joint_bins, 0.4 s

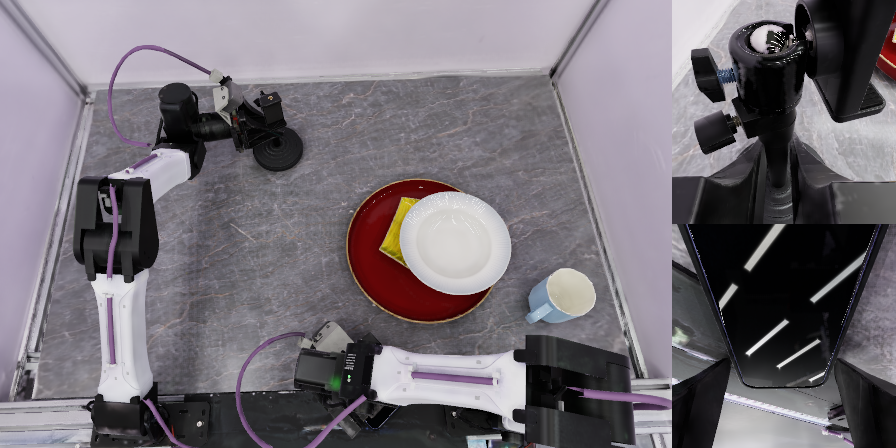R joints 77 94 50 -48 1 37, 24 -81 17, 0 -1 -100, 66 -75 0, 85. L joints -5 146 102 33 73 10, 560 90 86, 20 -98 -5, -98 -20 1, 15. Camera 11 -26 848, 39 0 -92, -3 -100 -1

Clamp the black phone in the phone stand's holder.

129 129 129 127 128 127 135 128 128 128 128 128 128 0
